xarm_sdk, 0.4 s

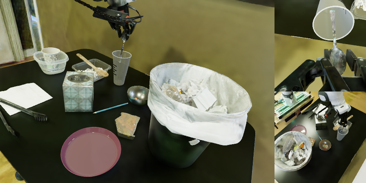R 727 47 267, 45 12 -88, -26 97 0, 36. Camera 125 -480 493, 70 46 -55, 62 -77 15
arm.set_servo_cartesian([727.1, 47.5, 266.9, 180.0, 27.9, -165.1])
arm.set_gripper_position(344)

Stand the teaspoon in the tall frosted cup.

arm.set_servo_cartesian([728.1, 47.7, 180.2, 179.9, 29.2, -165.2])
arm.set_gripper_position(0)
